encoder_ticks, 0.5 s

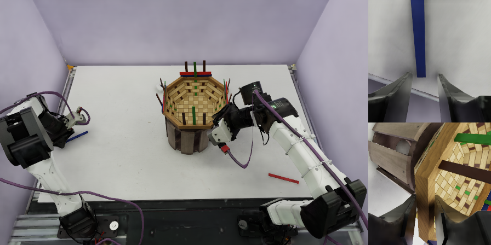R joints 20 74 73 -57 -35 -111, 285 -126 243, 22 68 -70, 54 51 67, 19. L joints 28 119 84 -56 13 87, 333 483 16, 9 -20 -98, -86 -51 3, 31. Camera -169 -10 927, 55 -1 -84, -1 -100 1
2275,2893,2875,1402,1651,790,19,2367,3405,3002,1413,2193,3039,31

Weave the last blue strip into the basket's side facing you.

2274,2915,2886,1412,1593,767,0,2369,3405,2991,1435,2193,3049,32
